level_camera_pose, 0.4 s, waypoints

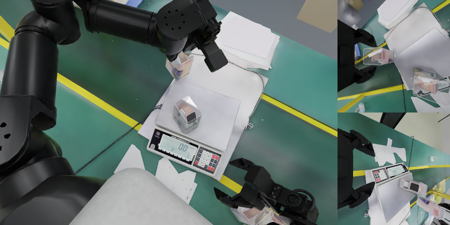R 173 720 55, -51 78 37, 59 0 81, 92. L 43 623 465, -16 95 25, -83 1 -55, 67. Camera 884, 0 93 36, 100 0 0
R543680264449578537559500581092 L511656366484595525417501445067

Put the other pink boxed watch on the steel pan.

L520656347489598518414500448053
